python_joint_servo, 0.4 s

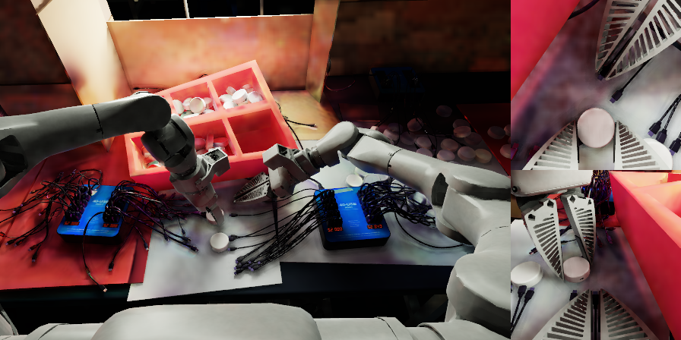R joints -26 -39 -85 -64 40 7 58, 519 16 33, -6 80 -59, 100 7 0, 8. L joints 6 42 93 -99 -107 68 27, 476 88 23, 12 -13 -98, -75 -66 0, 47. Camera -34 -32 801, 65 0 -76, -2 -100 -2
right.servo_j([-0.455, -0.684, -1.483, -1.114, 0.704, 0.126, 1.014])
right.gripper.move(0.008)
left.servo_j([0.105, 0.734, 1.627, -1.732, -1.869, 1.185, 0.480])
left.gripper.move(0.047)

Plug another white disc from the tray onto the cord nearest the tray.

right.servo_j([-0.456, -0.687, -1.484, -1.124, 0.705, 0.121, 1.006])
right.gripper.move(0.000)
left.servo_j([-0.031, 0.684, 1.766, -1.722, -1.423, 1.162, -0.055])
left.gripper.move(0.036)
